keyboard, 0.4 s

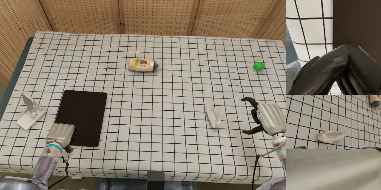R 378 725 335, -61 72 33, -1 -43 90, 104, tips -21 72 137, -29 161 139, -36 80 97, -44 81 71, -62 81 66. L -280 841 270, 18 98 -5, 6 4 100, 45, tips 1 92 125, 19 128 147, 22 76 85, 36 79 70, 53 80 66. Camera 871, 0 86 51, 100 0 0

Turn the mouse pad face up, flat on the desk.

L> x3
